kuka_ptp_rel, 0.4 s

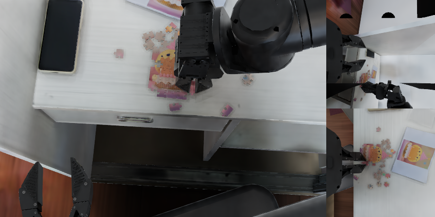R joints -78 -40 106 -112 -159 -10 -69, 366 -97 28, 0 0 -100, -35 -94 0, 11. L joints 67 32 -6 -141 7 -10 21, 266 175 142, 95 -15 -26, -17 -99 -2, 50. Camera 149 33 797, 24 -7 -97, -30 -95 0

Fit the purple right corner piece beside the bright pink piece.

R: PTP_REL {A1 -3.19, A2 -8.49, A3 3.12, A4 -9.26, A5 4.44, A6 10.77, A7 0.47}
R: GRIP(22.0)
